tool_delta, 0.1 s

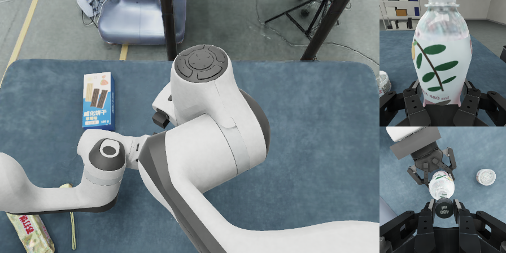R 16 607 211, 1 100 0, 54 -1 84, 28. L 10 785 209, 93 34 -13, -13 -1 -99, 61. Camera 867, -1 92 40, 100 1 0

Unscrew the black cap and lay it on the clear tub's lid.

R500498501501501500472 L500500500500500500461
